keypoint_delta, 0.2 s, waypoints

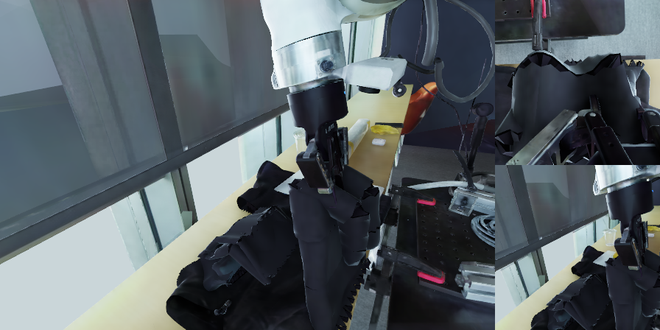R 115 204 318, 18 97 -14, -56 -1 -83, 32. Camera 444, -4 41 91, 100 9 0

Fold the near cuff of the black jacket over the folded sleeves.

R441505538510490458546490510
